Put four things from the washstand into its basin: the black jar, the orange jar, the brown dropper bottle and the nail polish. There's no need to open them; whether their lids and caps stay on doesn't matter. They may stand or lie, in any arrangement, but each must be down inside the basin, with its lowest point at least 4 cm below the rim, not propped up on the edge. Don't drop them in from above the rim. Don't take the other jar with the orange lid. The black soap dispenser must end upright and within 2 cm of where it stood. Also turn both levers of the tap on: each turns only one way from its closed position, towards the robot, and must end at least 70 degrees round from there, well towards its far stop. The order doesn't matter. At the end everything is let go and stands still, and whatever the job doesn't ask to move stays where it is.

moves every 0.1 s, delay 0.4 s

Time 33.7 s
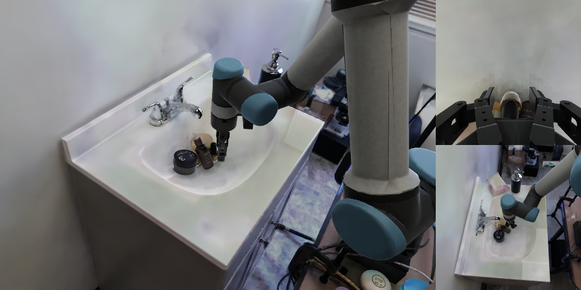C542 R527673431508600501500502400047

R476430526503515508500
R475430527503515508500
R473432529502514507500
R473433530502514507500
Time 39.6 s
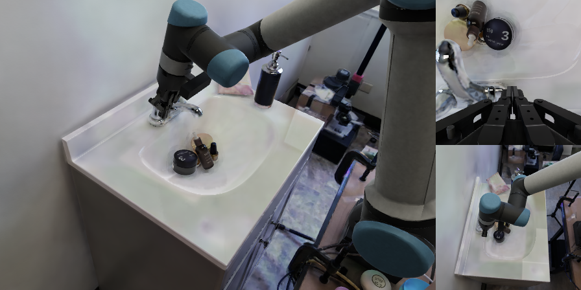C542 R482636424483598512445501417001

R503458498
R507442496
R520431493500500500540
R529434493500500500540
R527451494500500500540
R519467496500500501540
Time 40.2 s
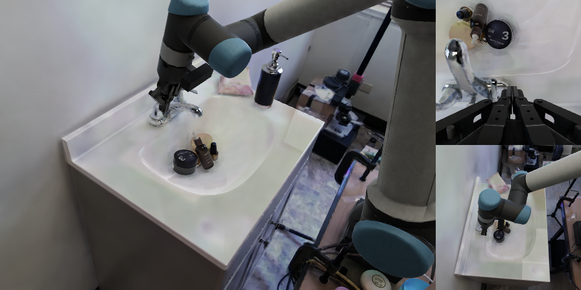C542 R483627423483598512445500417001

R508487498500500500540
R504494500500500500540
R500501500500500500535
R499501500500500500523
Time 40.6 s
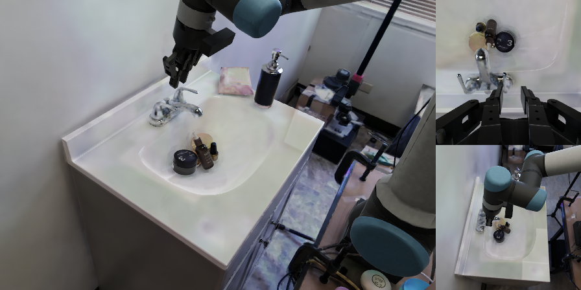C542 R491607421483598512445500417026

R499501500500500500511
hold
hold
hold
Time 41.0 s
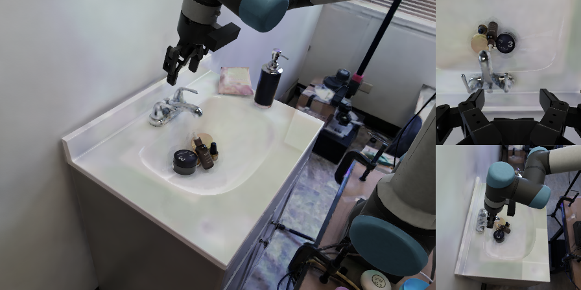C542 R493603420483598512445500417079

hold
hold
hold
hold
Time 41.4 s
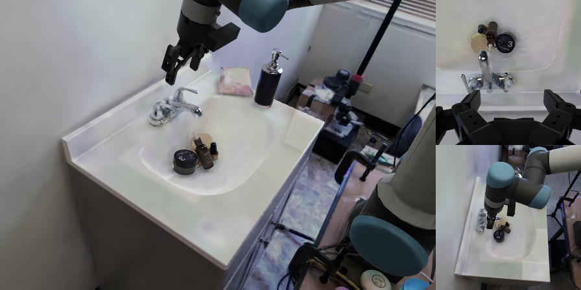C542 R493603420483598512445500417085

hold
hold
hold
hold
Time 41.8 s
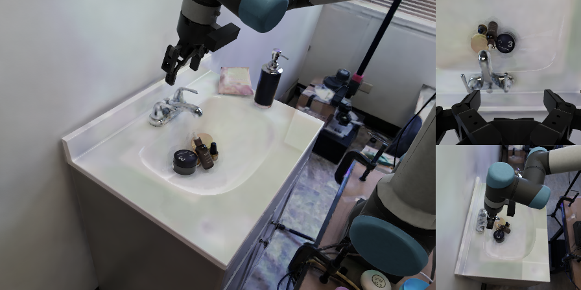C542 R493604420483598512445500417085

hold
hold
hold
hold
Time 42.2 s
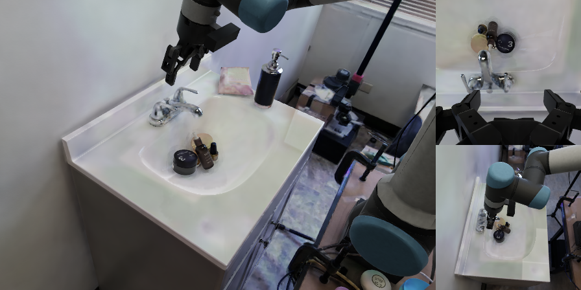C542 R493604420483598512445500417085

done
